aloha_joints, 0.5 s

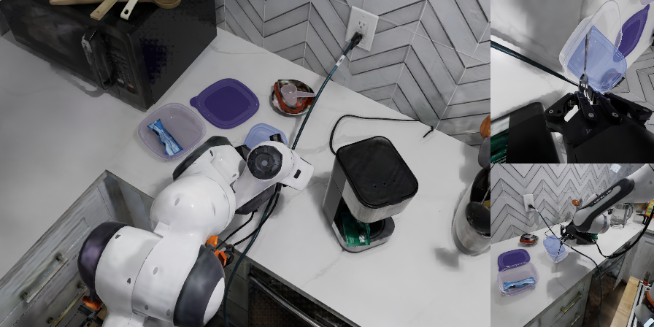R joints 7 -9 -4 -147 30 175 26, 572 -5 90, 57 8 -82, 63 59 50, 19. Camera -156 -248 1237, 49 24 -84, 44 -90 0
[0.121, -0.158, -0.077, -2.571, 0.517, 3.057, 0.453, 0.22]

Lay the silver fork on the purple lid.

[0.094, -0.181, -0.059, -2.572, 0.476, 3.031, 0.490, 0.00]
